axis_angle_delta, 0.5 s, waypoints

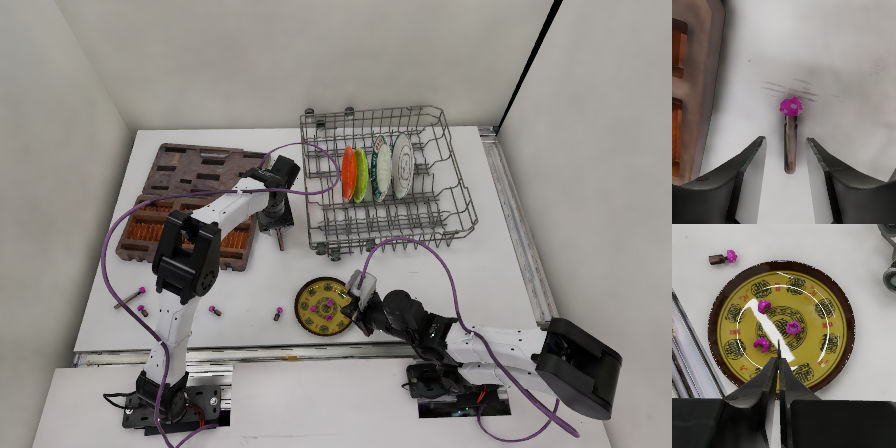R 165 -81 65, 54 74 -40, 81 -59 0, 2. L 416 74 35, 32 7 -94, 17 -99 -1, 35. Camera -166 -9 984, 52 -7 -85, -10 -99 2

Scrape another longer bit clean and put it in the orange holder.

right position: 0.0 0.0 -0.1; rotation: -0.30 0.11 -0.95 0.2; gripper: 0.0
left position: -0.5 -0.6 -1.6; rotation: -0.38 -0.23 -0.90 1.4; gripper: 3.6
